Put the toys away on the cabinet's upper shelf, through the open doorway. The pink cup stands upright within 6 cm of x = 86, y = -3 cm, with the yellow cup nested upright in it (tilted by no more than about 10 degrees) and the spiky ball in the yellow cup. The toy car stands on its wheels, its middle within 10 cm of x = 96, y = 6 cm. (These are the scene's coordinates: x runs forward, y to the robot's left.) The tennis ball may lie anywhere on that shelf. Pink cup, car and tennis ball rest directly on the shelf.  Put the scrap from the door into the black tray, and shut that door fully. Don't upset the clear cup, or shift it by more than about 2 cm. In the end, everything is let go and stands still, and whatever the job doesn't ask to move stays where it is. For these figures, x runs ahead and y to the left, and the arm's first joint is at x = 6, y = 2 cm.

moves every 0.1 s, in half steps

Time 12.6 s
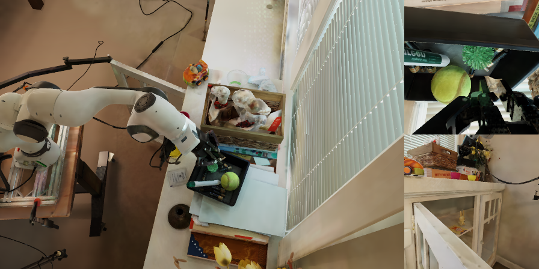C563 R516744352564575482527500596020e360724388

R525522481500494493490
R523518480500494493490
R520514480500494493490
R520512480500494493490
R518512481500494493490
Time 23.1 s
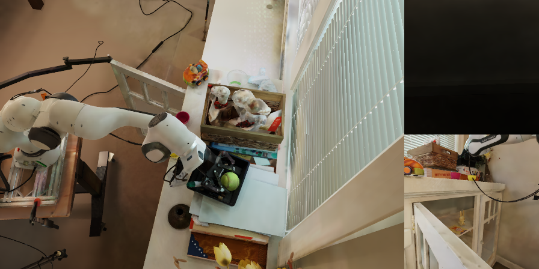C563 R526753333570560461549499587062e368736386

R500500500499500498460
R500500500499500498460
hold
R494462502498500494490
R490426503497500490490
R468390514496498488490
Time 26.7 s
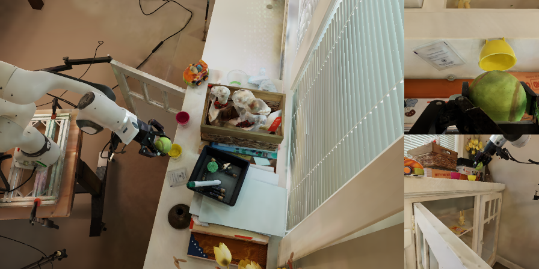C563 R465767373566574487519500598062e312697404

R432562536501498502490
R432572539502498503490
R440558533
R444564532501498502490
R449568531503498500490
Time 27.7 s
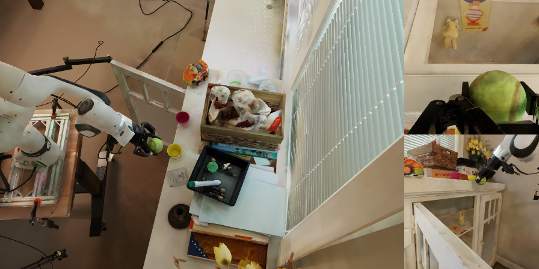C563 R453793385562578492515498599062e312697404

R483578523504500499490
R490580520504500499490
R497582520504500499490
R503590523507500500490
R500574520
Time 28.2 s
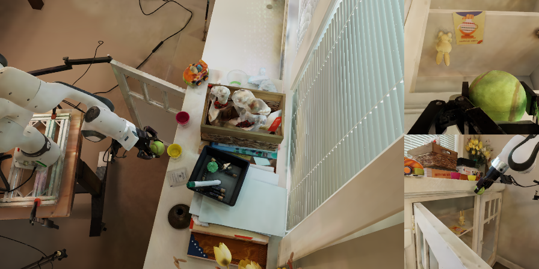C563 R454808389561579495513496599062e322699402

R507578520
R515578516505500496490
R524584515505500496490
R523568510505502496490
R532572509505502496490
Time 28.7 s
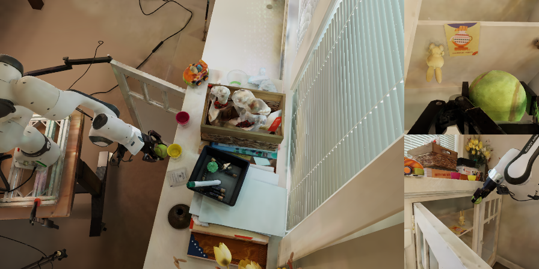C563 R456822392561580498512493599062e334704399

R539572508505502494490
R544578509505504494490
R536566505504504495490
R544566505504504492490
R551566504504506492490
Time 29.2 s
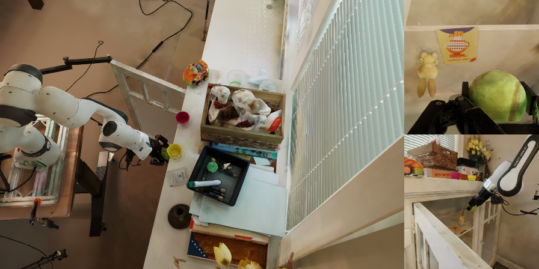C563 R463835393562579500513490599062e348712396

R558570501503508490490
R548558501503506490490
R556558500503508490490
R560558497503508488490
R571558494502510486490
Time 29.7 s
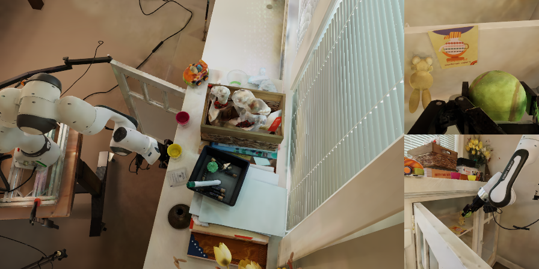C563 R473847393565576500515487598062e360723395

R559546495502510489490
R564548494502512486490
R571546494502512486490
R581546491502514483490
R568536494502512486490
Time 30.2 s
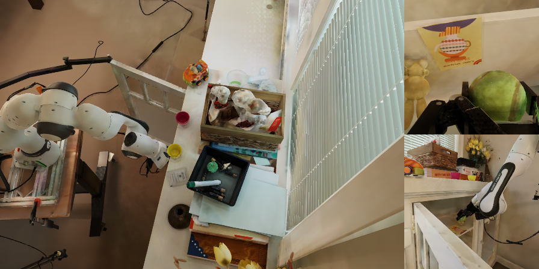C563 R484857392569573497520485597062e370737395

R572538493502512483490
R578538491502514483490
R587540489503516480490
R574532492502514483490
R577532492501512484490
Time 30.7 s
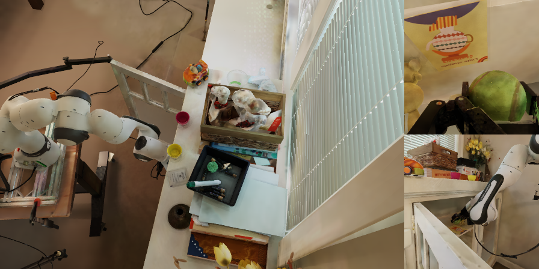C563 R496865390573568493525483595062e377751398

R581532491500510483490
R592534488498510484490
R577528492499508486490
R581530491494504489490
R587528492491500492490
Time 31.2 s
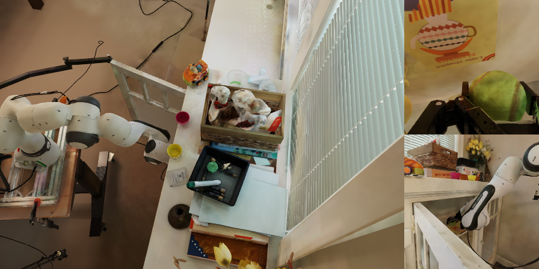C563 R509872387576564489527484595062e381767401

R590526490490498493490
R584520492490496493490
R576516495488492494490
R565512496488490497490
R556508495486490498490
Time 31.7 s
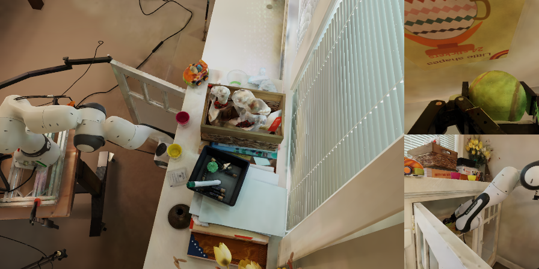C563 R520876385577563488524490597062e382782404

R549502498486490498490
R542500499487490500490
R535500503489490498490
R531500501489492498490
R530500500489492498490
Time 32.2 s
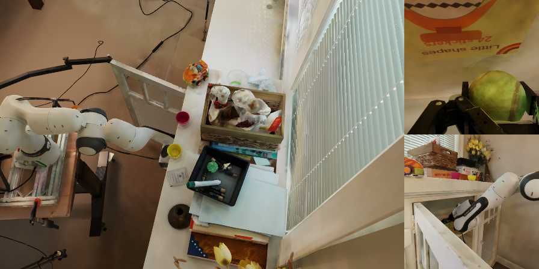C563 R526877384577563488519495598062e381791404

R528500501490492500490
R524498502492492499490
R518496504494494499490
R511496502494496499490
R509496498494498499490
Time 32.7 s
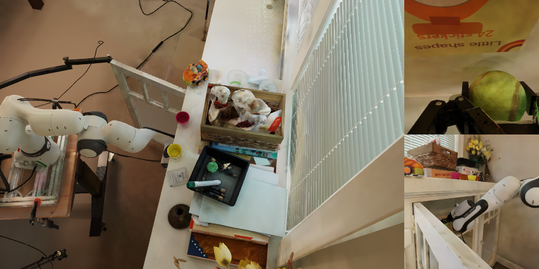C563 R529878384577563489517497598062e380796404

R506496495
R506494498
R504496502
R502498503
hold
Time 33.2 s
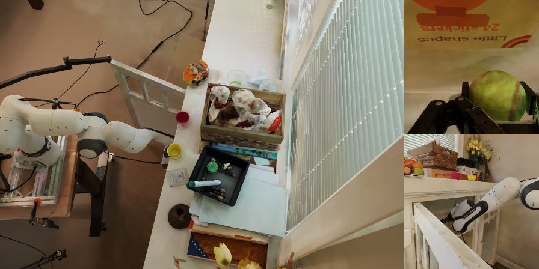C563 R530877384577562488516500599062e380798403

hold
hold
R496506498
R494510499
R494510499
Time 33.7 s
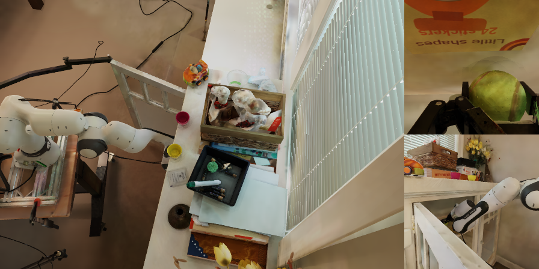C563 R529878384577562488516499599062e380798404

R494514499
R494514499
R497510500
R497510500
R497512500
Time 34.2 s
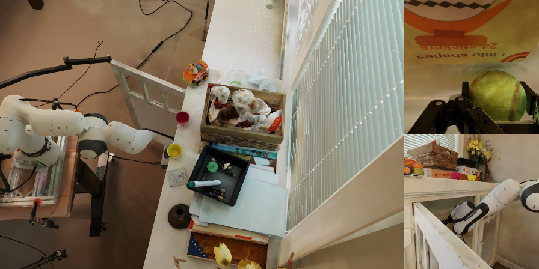C563 R528881384577563487516500599062e379800403

R500500500
hold
hold
hold
R500500500500500500521
